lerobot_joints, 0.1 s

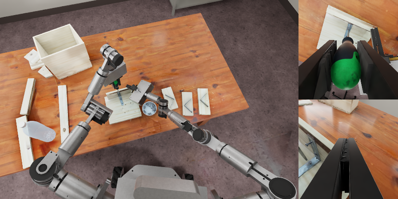R joints -18 115 146 -2 58 15 -134, 563 222 109, 47 76 -46, 88 -45 15, 0. L joints 0 88 -86 -59 -23 132 -82, 510 275 238, -4 0 -100, 71 -70 -3, 25. Camera 52 52 1172, 38 3 -92, 10 -100 1
{"right_j1.pos": -17.8, "right_j2.pos": 114.5, "right_j3.pos": 145.7, "right_j4.pos": -1.9, "right_j5.pos": 58.1, "right_j6.pos": 15.1, "right_j7.pos": -133.6, "right_grip.pos": 0, "left_j1.pos": 0.0, "left_j2.pos": 88.1, "left_j3.pos": -85.8, "left_j4.pos": -58.8, "left_j5.pos": -22.6, "left_j6.pos": 131.9, "left_j7.pos": -82.5, "left_grip.pos": 35}

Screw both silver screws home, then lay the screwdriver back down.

{"right_j1.pos": -17.8, "right_j2.pos": 114.5, "right_j3.pos": 145.7, "right_j4.pos": -1.9, "right_j5.pos": 58.1, "right_j6.pos": 15.1, "right_j7.pos": -133.6, "right_grip.pos": 0, "left_j1.pos": 0.5, "left_j2.pos": 88.0, "left_j3.pos": -85.7, "left_j4.pos": -59.0, "left_j5.pos": -22.5, "left_j6.pos": 131.4, "left_j7.pos": -82.1, "left_grip.pos": 0}
